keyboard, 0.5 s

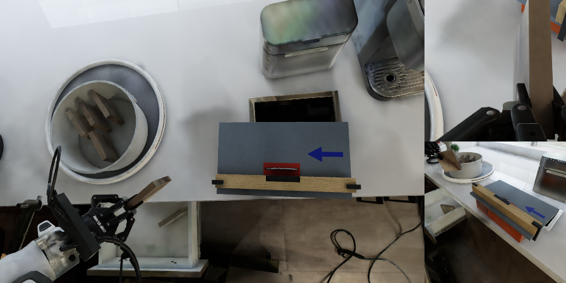R -302 653 -24, 52 70 49, 62 8 -78, 17. Camera 881, -16 97 18, 99 16 0

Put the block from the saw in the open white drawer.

> a50 f26 s33 k3 q14 l1 x17
